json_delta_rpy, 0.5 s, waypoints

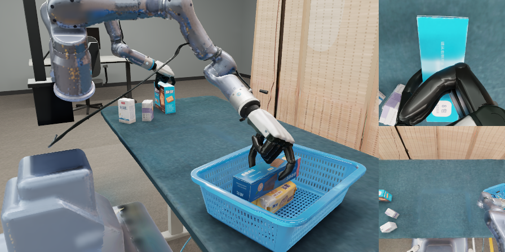R 380 -472 93, 0 0 -100, 33 -95 0, 68, tips -23 85 127, -34 140 136, -34 78 85, -46 79 69, -62 78 62. L 463 495 114, -1 0 -100, 100 1 -1, 49, tips 22 91 120, 39 132 134, 37 79 83, 48 81 66, 63 82 57. Camera -45 -1007 414, 38 87 -30, 92 -40 0

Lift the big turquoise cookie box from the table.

{"right": {"position": {"x": 0.1, "y": 0.3, "z": 0.0}, "rotation": {"roll": 0.0, "pitch": 0.0, "yaw": 0.1}, "grip": 0.76, "index": {"index_x": 0.0, "index_y": -0.2, "index_z": 0.0}}, "left": {"position": {"x": 1.5, "y": -0.6, "z": 2.0}, "rotation": {"roll": 0.0, "pitch": -0.1, "yaw": 0.2}, "grip": 0.00}}
